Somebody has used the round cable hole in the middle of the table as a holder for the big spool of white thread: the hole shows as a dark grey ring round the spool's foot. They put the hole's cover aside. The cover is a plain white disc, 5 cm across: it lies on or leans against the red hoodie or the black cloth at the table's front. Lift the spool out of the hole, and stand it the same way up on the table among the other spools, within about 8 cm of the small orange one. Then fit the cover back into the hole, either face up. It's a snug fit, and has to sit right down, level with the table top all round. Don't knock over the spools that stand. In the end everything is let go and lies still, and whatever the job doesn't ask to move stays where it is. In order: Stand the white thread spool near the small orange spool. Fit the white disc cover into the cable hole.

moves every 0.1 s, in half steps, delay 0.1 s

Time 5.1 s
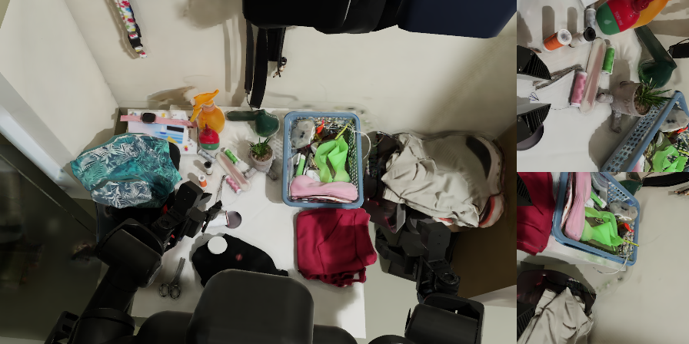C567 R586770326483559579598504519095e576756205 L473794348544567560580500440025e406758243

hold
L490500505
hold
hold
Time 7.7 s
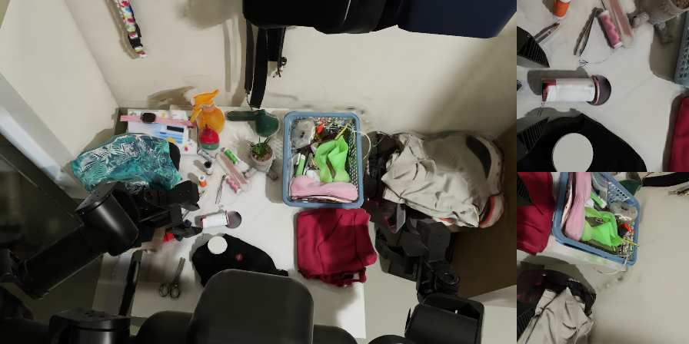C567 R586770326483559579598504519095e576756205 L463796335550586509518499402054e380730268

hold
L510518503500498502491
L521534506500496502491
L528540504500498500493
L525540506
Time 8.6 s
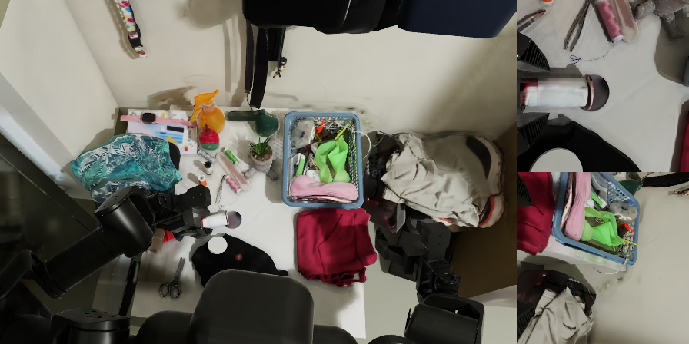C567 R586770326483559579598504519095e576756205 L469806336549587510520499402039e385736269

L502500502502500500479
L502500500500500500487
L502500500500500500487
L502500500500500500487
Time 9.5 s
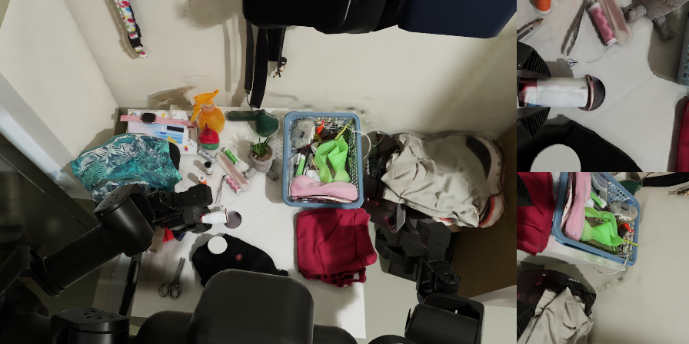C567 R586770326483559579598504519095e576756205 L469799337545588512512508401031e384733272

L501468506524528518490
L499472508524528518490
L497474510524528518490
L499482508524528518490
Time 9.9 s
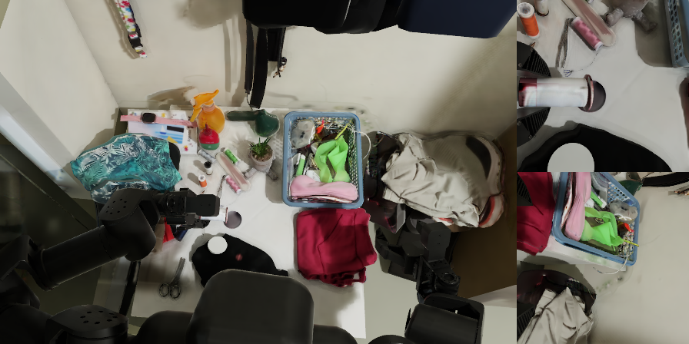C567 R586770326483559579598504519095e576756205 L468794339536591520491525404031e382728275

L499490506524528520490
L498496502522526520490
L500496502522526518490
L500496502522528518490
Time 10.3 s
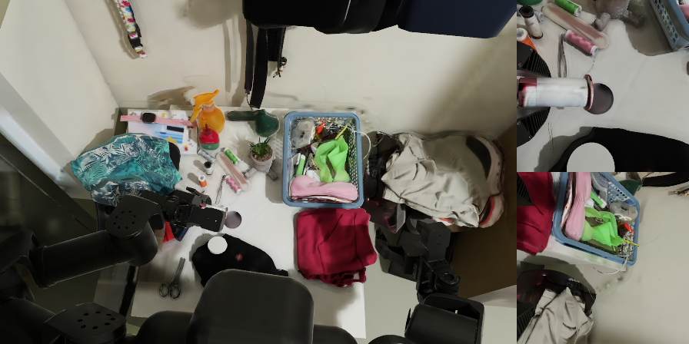C567 R586770326483559579598504519095e576756205 L468792341529591530468539413031e381725277

L498496502522528518490
L496496502522526518490
L496498504522526518490
L498498504524528520490
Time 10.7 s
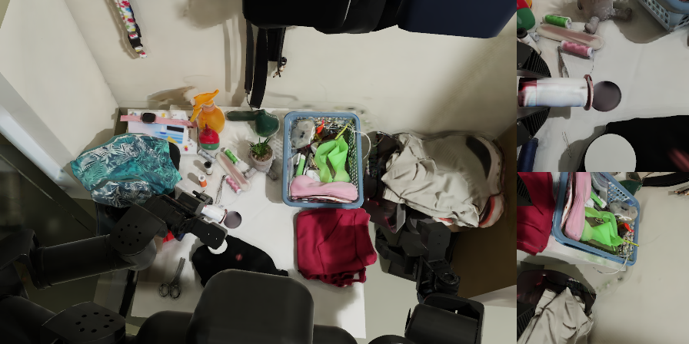C567 R586770326483559579598504519095e576756205 L468791342524589540447546429031e380723278

L496500504524526520490
L494502503522526518490
L494500505522526518490
L495500508522526520490
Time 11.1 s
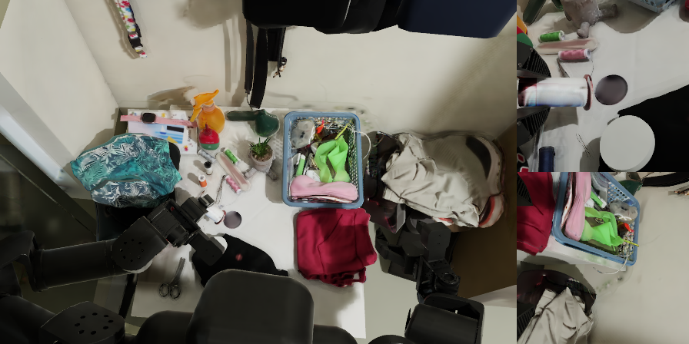C567 R586770326483559579598504519095e576756205 L467790344521583551428549450031e379721277

L497502506522526520490
L495502507522526518490
L494502505524526518490
L495502507524526518490
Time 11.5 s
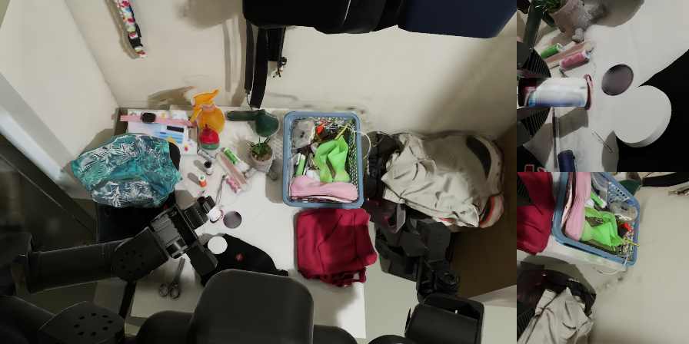C567 R586770326483559579598504519095e576756205 L467790345521576561414544473031e378720276

L496504504522526518490
L495504507522526520490
L497504506522526520490
L497504506524526518490
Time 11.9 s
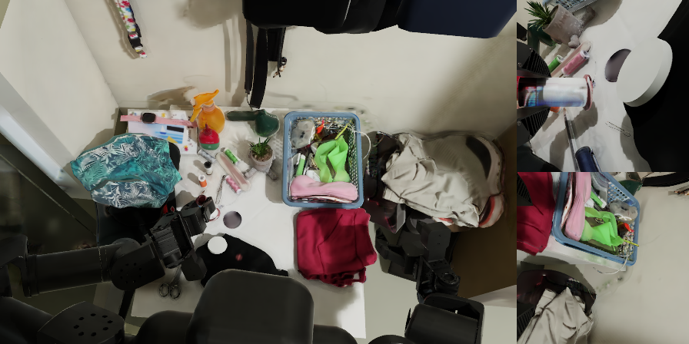C567 R586770326483559579598504519095e576756205 L467791346524569569406534498031e377719275

L495506507524526518490
L494510505522524520490
L494510505522524520490
L496508504522526518490
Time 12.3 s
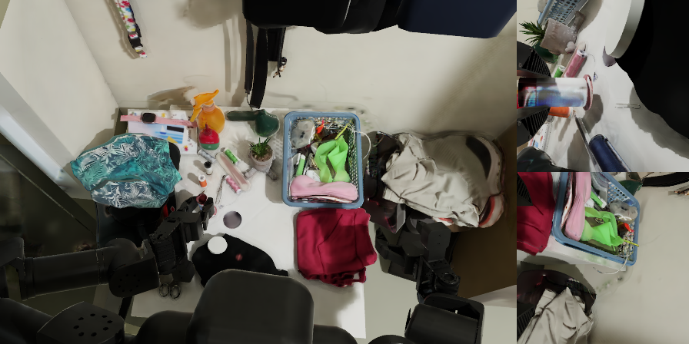C567 R586770326483559579598504519095e576756205 L467791348529559575404520521031e376718274

L494510505522526518490
L494510505524526518490
L496510504524526520490
L494510501511514513490
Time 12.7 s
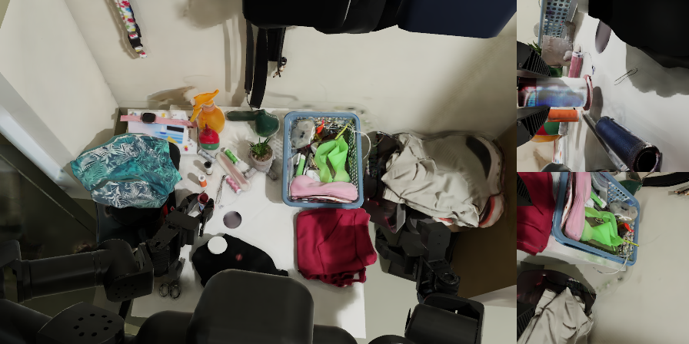C567 R586770326483559579598504519095e576756205 L467793349537550578409502542031e375718273

L496504500
Le499506492
Le499506492
hold
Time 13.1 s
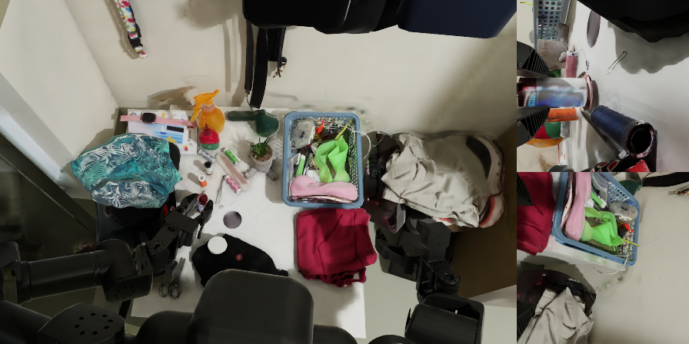C567 R586770326483559579598504519095e576756205 L466793349537550578410500543031e375718272

hold
hold
hold
hold
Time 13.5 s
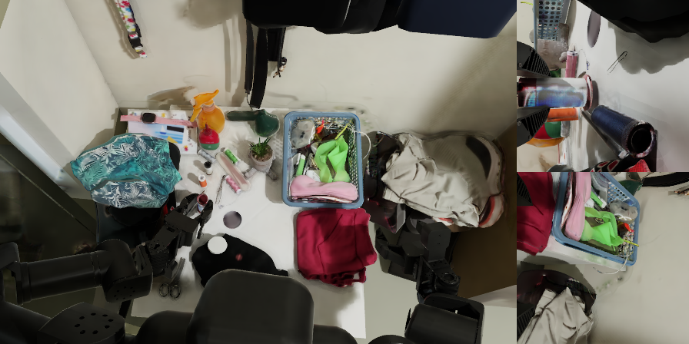C567 R586770326483559579598504519095e576756205 L466793349537550578410500543031e375718272

hold
hold
L500506500
L500512500
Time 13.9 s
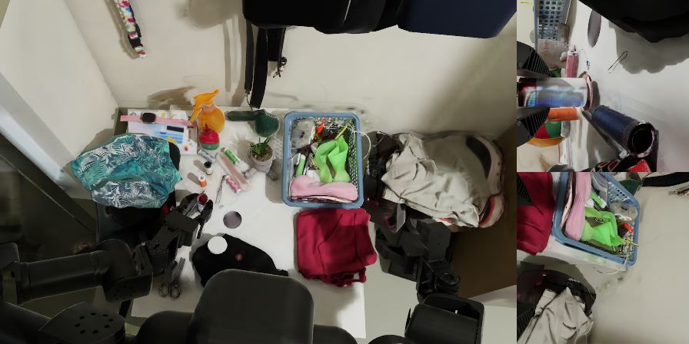C567 R586770326483559579598504519095e576756205 L466793349537550578410500543031e375719272

L500510500
L502508498
L502508498
L502508498
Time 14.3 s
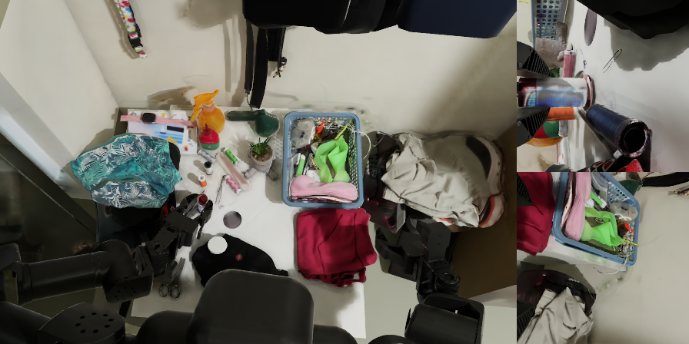C567 R586770326483559579598504519095e576756205 L466795349537550578410500543031e375719272

L500506498
L502504500
L502506498
L502508498
L500508498
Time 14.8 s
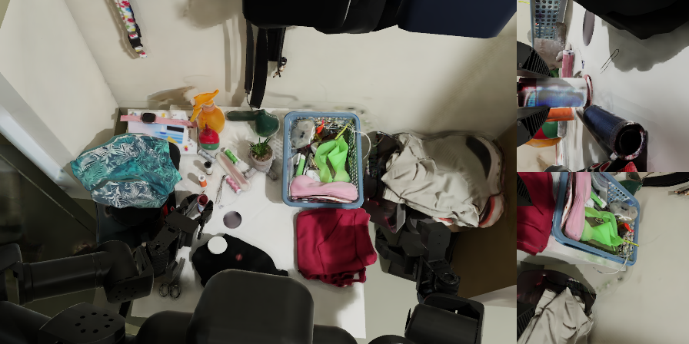C567 R586770326483559579598504519095e576756205 L466795349537550579410500543031e375720272

L500510498
L500500500
L500500500500500500490
hold
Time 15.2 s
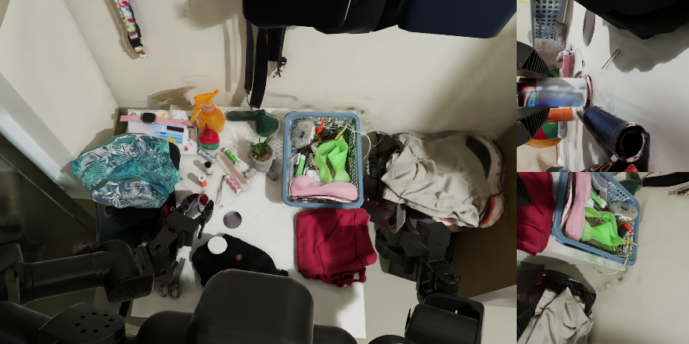C567 R586770326483559579598504519095e576756205 L466795349537550578410500543031e376720272

hold
hold
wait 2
L500504500
L500504500500500500519
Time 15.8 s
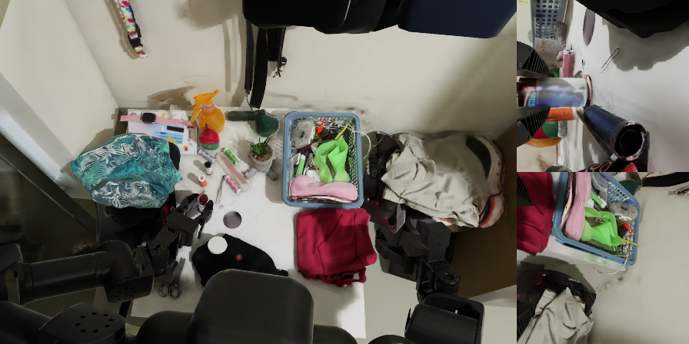C567 R586770326483559579598504519095e576756205 L466795349537549579410500543031e376720272

L500504498500500500519
L500502498500500500516
L502500500500500500507
hold
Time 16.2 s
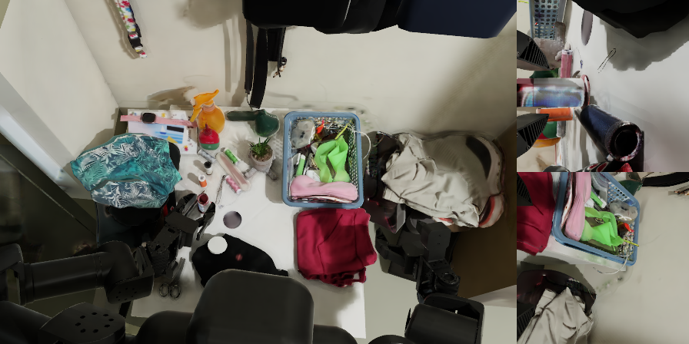C567 R586770326483559579598504519095e576756205 L466796349537549579410500543049e375720272

hold
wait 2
L488472477494496501506
L476444452488492501506
L483438447482488500508
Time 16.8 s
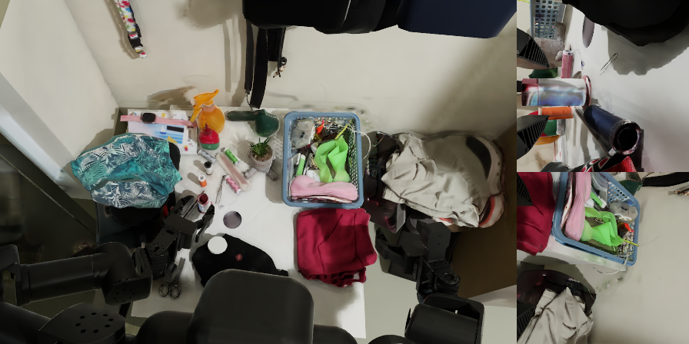C567 R586770326483559579598504519095e576756205 L463791344534554577408501540054e374717271

L496446452480486500505
L507462467476484500500
L510478479472482500500
L517480488472480500500
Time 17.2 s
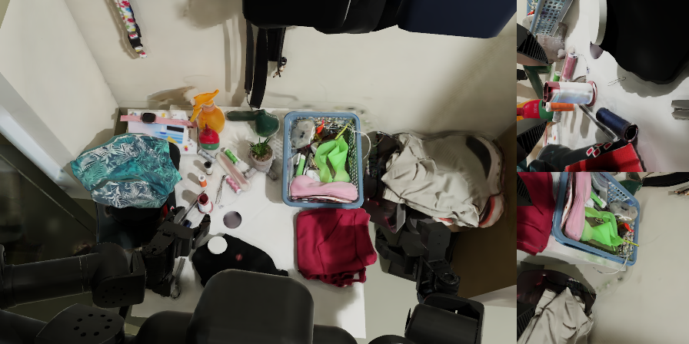C567 R586770326483559579598504519095e576756205 L463785336524568569404506527058e372712271

L517482488472480500500
L521484488472480500500
L519488488470480501500
L521488488470480501500
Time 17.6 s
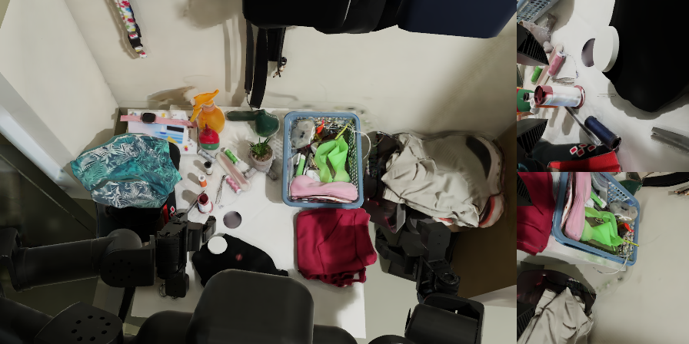C567 R586770326483559579598504519095e576756205 L466784331513583554401509509058e376715278

L521488488472478500500e533530535
L521492486472478500500e535532533
L519496486470478501500
L515496491470478501500
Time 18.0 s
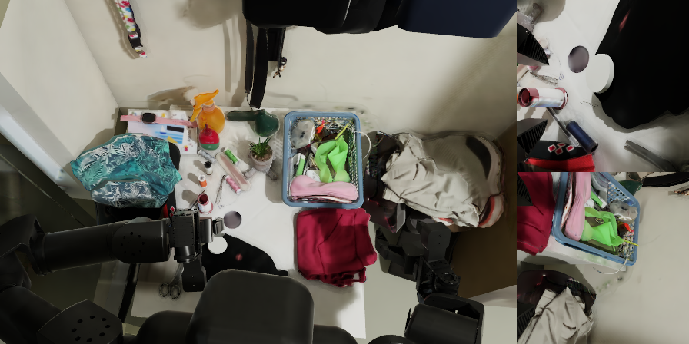C567 R586770326483559579598504519095e576756205 L469783327504594535401508492058e383720285

L513496493470478501500
L511496493470478501500
L511496493470478501500
L511496493470478503500
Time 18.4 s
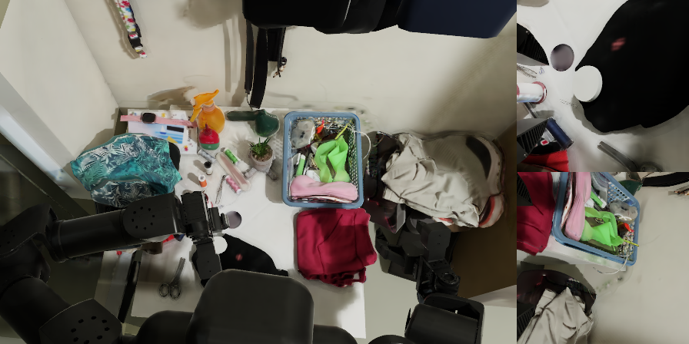C567 R586770326483559579598504519095e576756205 L471782325500599513403503475058e389722291

L513498491470478503500
L513498491472478500500e523486530
L511498491474480500500e517476529
L506498497482486502500
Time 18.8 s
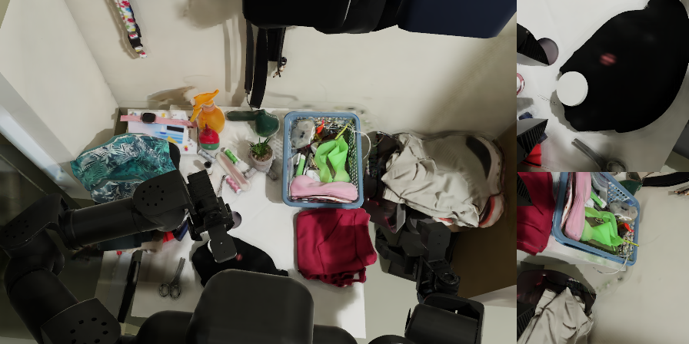C567 R586770326483559579598504519095e576756205 L474782322498600491408495461058e394722296

L508500495482488502500
L509500489478484502500
L509498493480484502500e512478521
L504498498488492501500e504474518
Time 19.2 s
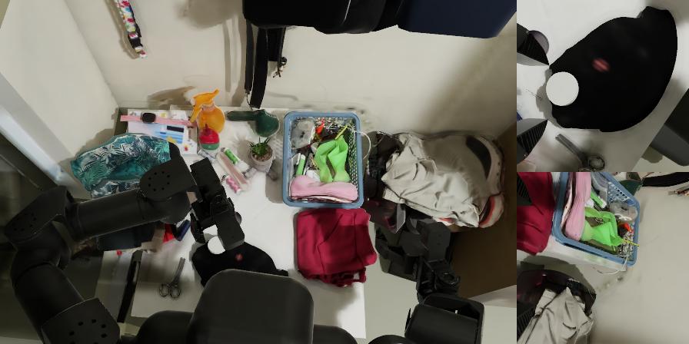C567 R586770326483559579598504519095e576756205 L476782319499597476412488454058e397721299

L496498504
hold
hold
hold
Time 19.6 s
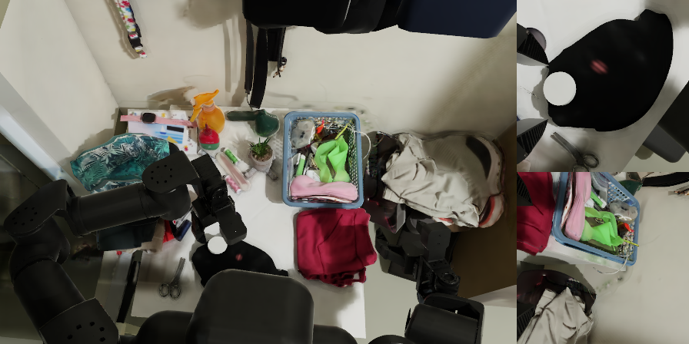C567 R586770326483559579598504519095e576756205 L476782320498597476413487453058e397719300

L502524496
L501544494
L499550490
L499540492498500502500e505494508
L499532494e505488512
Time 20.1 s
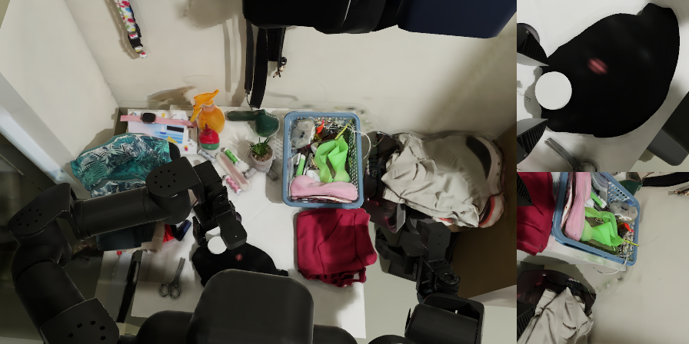C567 R586770326483559579598504519095e576756205 L476790319499597475413487453058e398720300

L498514498
L498512498
L502514498
L500518496
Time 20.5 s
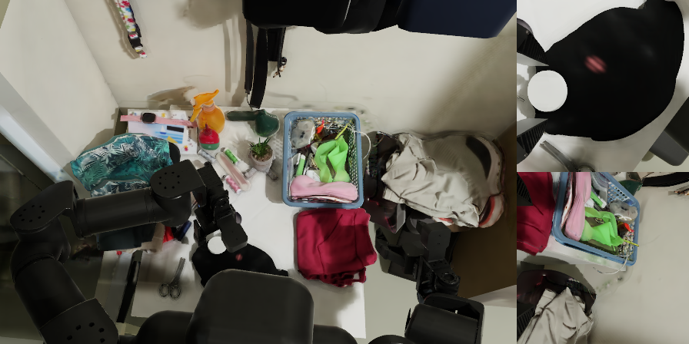C567 R586770326483559579598504519095e576756205 L476793318498597475413486453058e398719301

L500516496e503490508
L500516496e503488508
L498514498
L500512498
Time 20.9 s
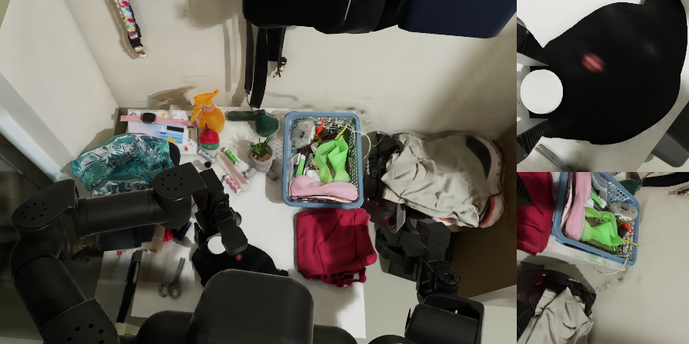C567 R586770326483559579598504519095e576756205 L476796317498597475413486453058e398718302

L500506500
hold
hold
hold
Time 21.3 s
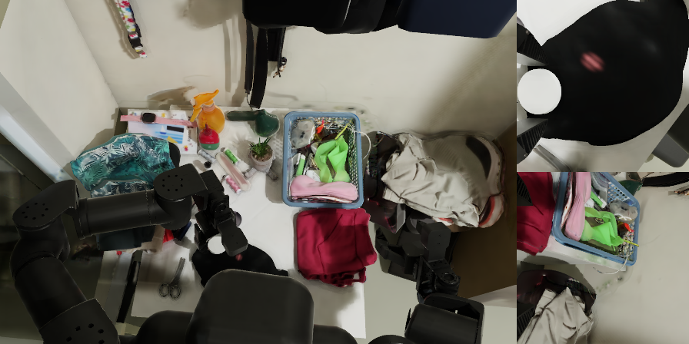C567 R586770326483559579598504519095e576756205 L476797317498597475413486453058e398718302

hold
hold
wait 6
L500500500500502502486
L500500500500502502486
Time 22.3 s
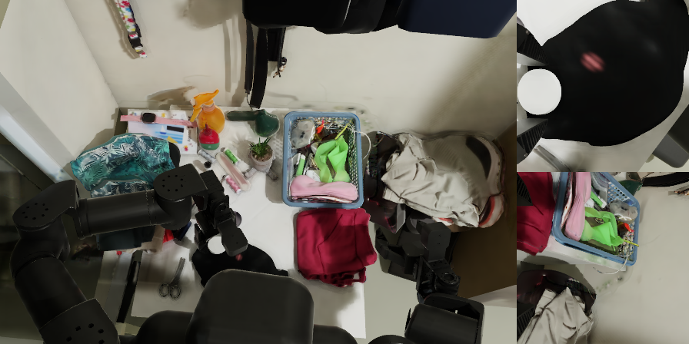C567 R586770326483559579598504519095e576756205 L476797317497597475413486453056e398718302

L500500500500500500488
L498498500500500500495
L498498500500500500495
L500498500500500500495
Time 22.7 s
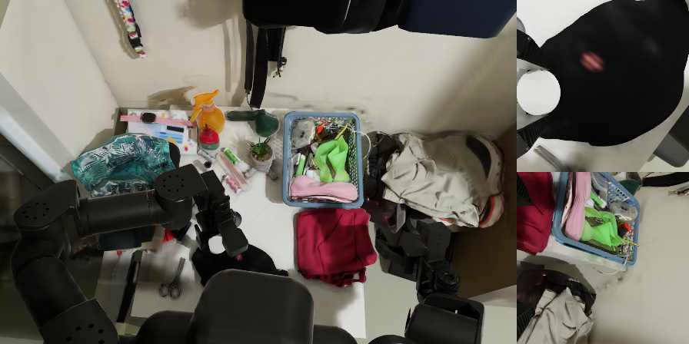C567 R586770326483559579598504519095e576756205 L476797317497597475413485453049e399718302

L508480523514500501505
L516460547528500500500
L525484558530500499500
L527518558526500500500
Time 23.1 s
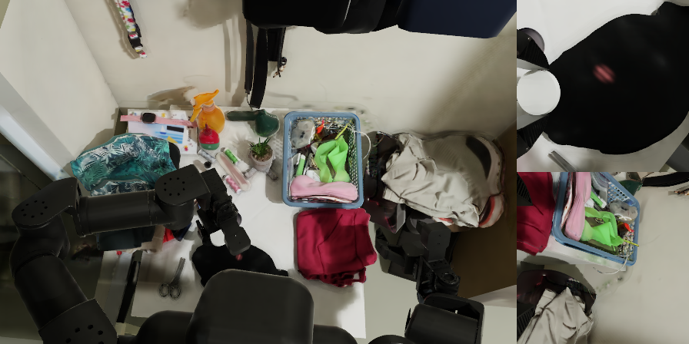C567 R586770326483559579598504519095e576756205 L478793325497599490413493451049e400717303

L524534550522500500500
L513522529512498499500
L510524519506498499500
L510528521
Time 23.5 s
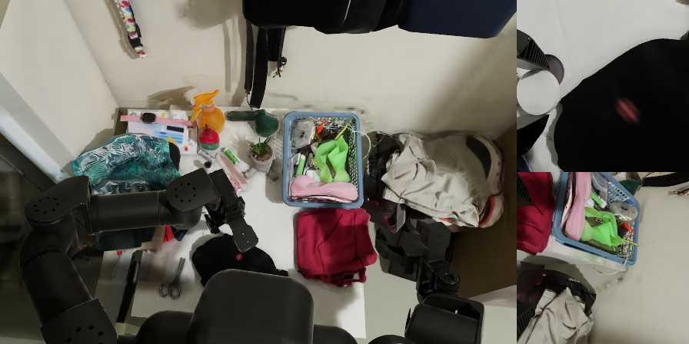C567 R586770326483559579598504519095e576756205 L482798333498600501413499450049e403718305

L510530517
L505524516502500502500
L505518512
L507516507502502500500
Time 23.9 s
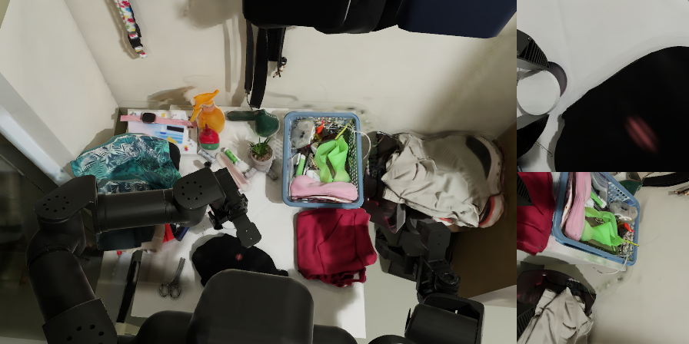C567 R586770326483559579598504519095e576756205 L483802337497600502413499450049e406720306

L505514508
L503514508
L505514510502500500500
L505514508
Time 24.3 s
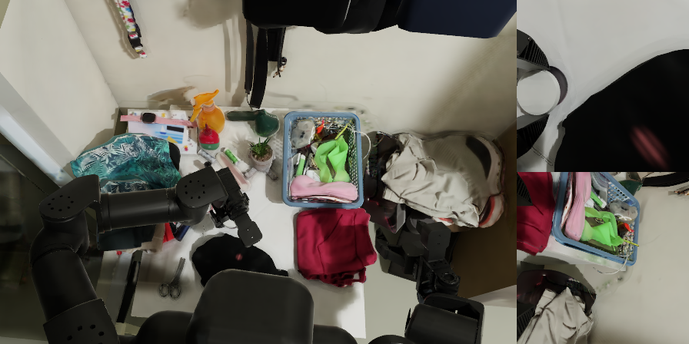C567 R586770326483559579598504519095e576756205 L484805339497600504413500450049e408721306

L502508502
hold
hold
hold
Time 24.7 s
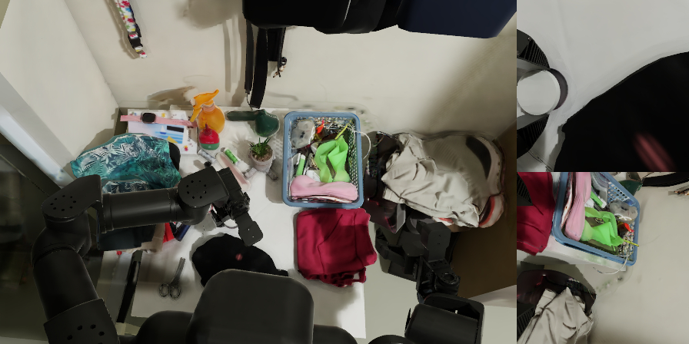C567 R586770326483559579598504519095e576756205 L484806339497600504413500450049e408721306

L504508500
L506514497
L504510498
L500510500
L500514502
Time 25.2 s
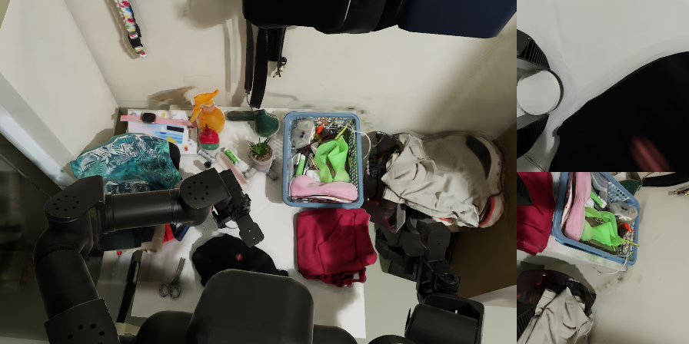C567 R586770326483559579598504519095e576756205 L485807339497600504413500450049e409722306

L500510498
L500506498
L500506500
L500506500
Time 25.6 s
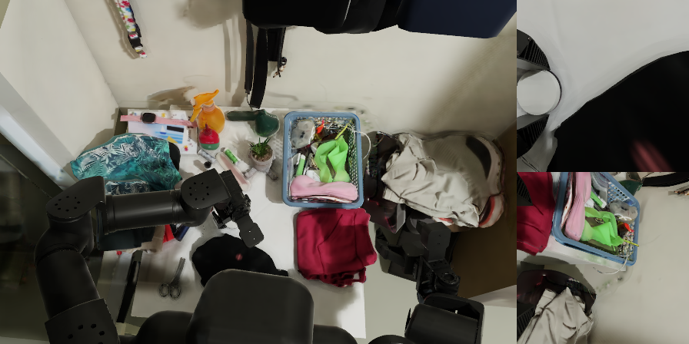C567 R586770326483559579598504519095e576756205 L485809339497600504413500450049e409722306

L500506498
L500500500
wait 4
L500500502
hold
hold
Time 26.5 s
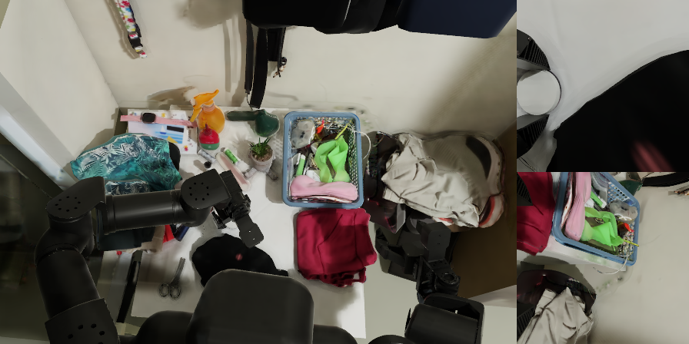C567 R586770326483559579598504519095e576756205 L485809339497600504413500451049e409722306

L500500502500500500514
L500500502500500500510
L500500500500500500508
hold
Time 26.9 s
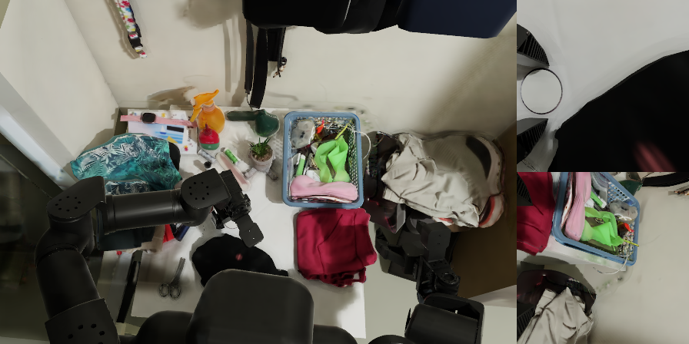C567 R586770326483559579598504519095e576756205 L485809339497600504413499451058e409722306

hold
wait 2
L502488500
L500476500
L498480502
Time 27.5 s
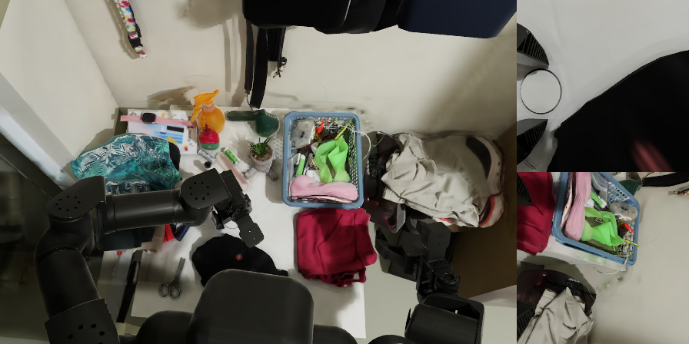C567 R586770326483559579598504519095e576756205 L485807339497600504413499451059e409722306

L498492504
hold
hold
L496502504500498500467
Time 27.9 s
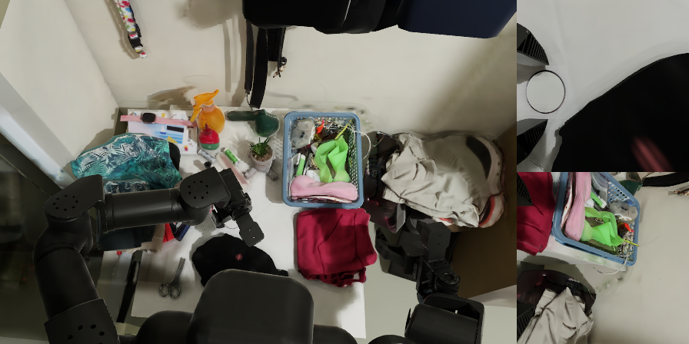C567 R586770326483559579598504519095e576756205 L485806339497600504413500451059e409721306

L495506507500498500467
L496508504500500500474
L498508502500500500490
L498506500
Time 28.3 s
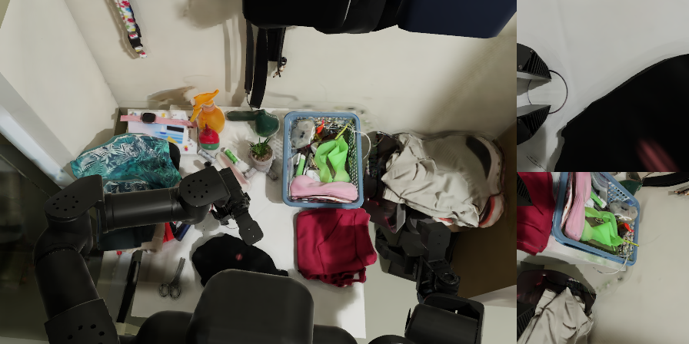C567 R586770326483559579598504519095e576756205 L484807340498600504413500450027e409722306

L500506498
L500506498
L500506500
L498506502
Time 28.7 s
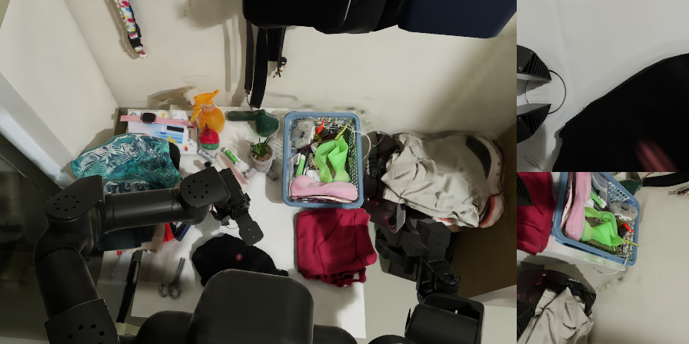C567 R586770326483559579598504519095e576756205 L485808340498600504413500450026e409722306

L498506500
L498508498
L500508498
L500500500
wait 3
L496460496500500500534
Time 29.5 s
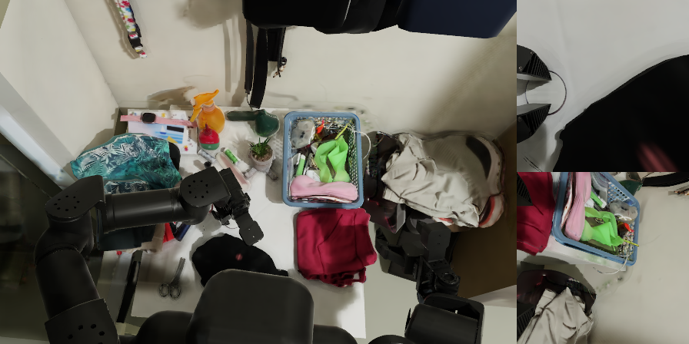C567 R586770326483559579598504519095e576756205 L485808340498600504413500450026e408721306

L492416495500500500534
L485396493501500484540
L475400484499500470540
L458408476499498466534
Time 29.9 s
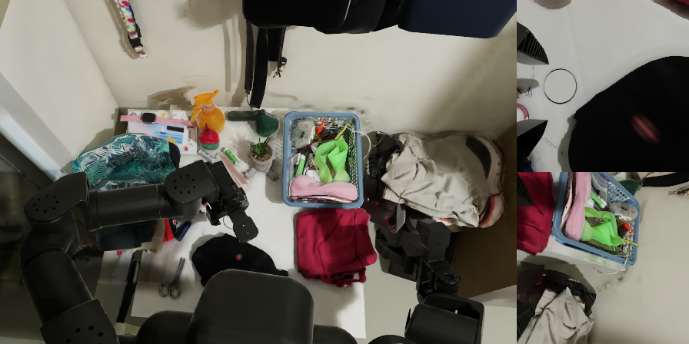C567 R586770326483559579598504519095e576756205 L481791337507600502414507450072e399715302

L459408471499500466522
L475446484500500482510e446486453
L492482499e484504481
hold
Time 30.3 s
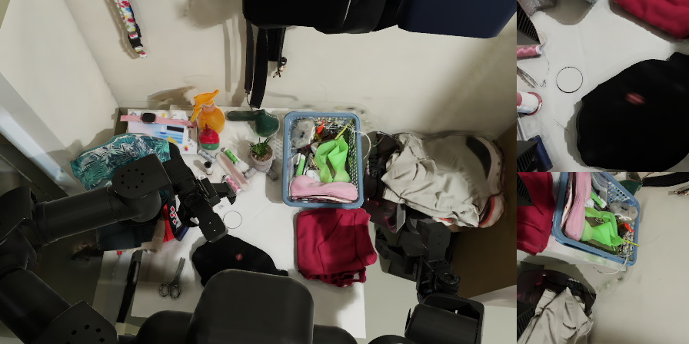C567 R586770326483559579598504519095e576756205 L476780333521598502416519450095e386711294

hold
hold
hold
hold
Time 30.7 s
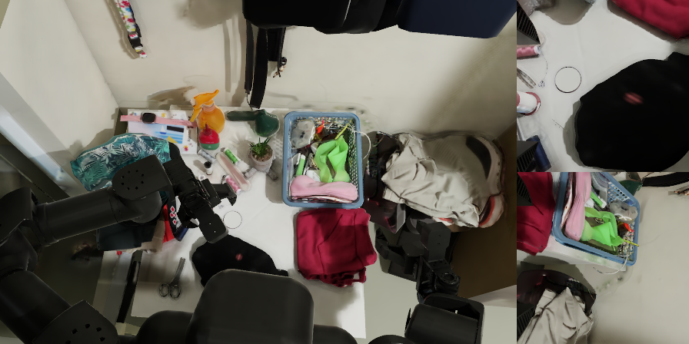C567 R586770326483559579598504519095e576756205 L476780333521598502416519450095e386711293

hold
hold
hold
hold
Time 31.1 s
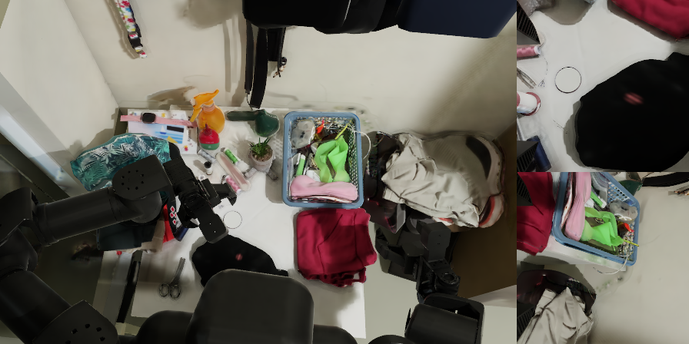C567 R586770326483559579598504519095e576756205 L476779333521598502416519450095e386711293

hold
hold
hold
hold
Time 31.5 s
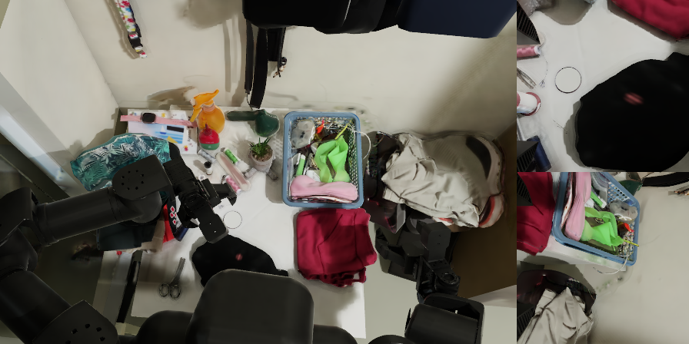C567 R586770326483559579598504519095e576756205 L476779333521598502416519450095e386711293

hold
